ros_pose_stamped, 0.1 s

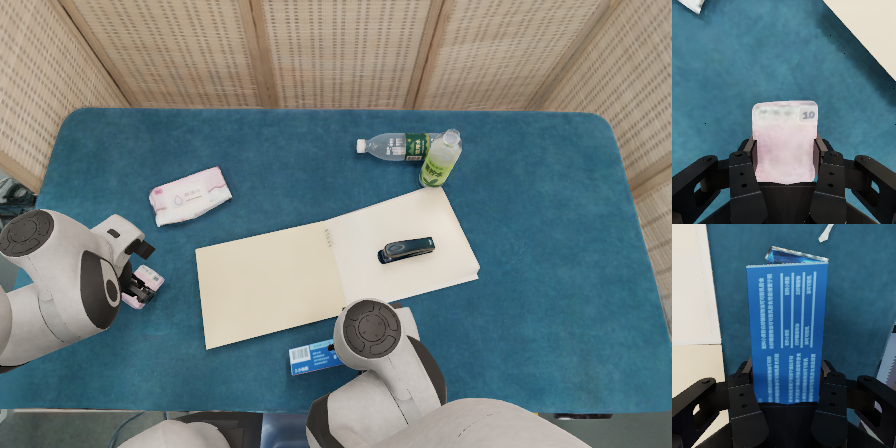R 213 -43 61, 0 0 -100, -97 -26 0, 47. L 320 397 58, 0 0 -100, -54 -84 0, 45. Camera 153 6 883, 36 -1 -93, 3 -100 2
right_pose: {position: {x: 0.2131, y: -0.0427, z: 0.0607}, orientation: {x: -0.793, y: 0.609, z: -0.002, w: 0.001}}
right_gripper: {position: 0.0472}
left_pose: {position: {x: 0.3195, y: 0.3970, z: 0.0582}, orientation: {x: -0.960, y: 0.281, z: -0.002, w: 0.000}}
left_gripper: {position: 0.0446}

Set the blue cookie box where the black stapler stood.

right_pose: {position: {x: 0.2140, y: -0.0394, z: 0.0586}, orientation: {x: -0.797, y: 0.604, z: -0.002, w: -0.001}}
right_gripper: {position: 0.0469}
left_pose: {position: {x: 0.3193, y: 0.3970, z: 0.0582}, orientation: {x: -0.960, y: 0.281, z: -0.001, w: 0.001}}
left_gripper: {position: 0.0046}
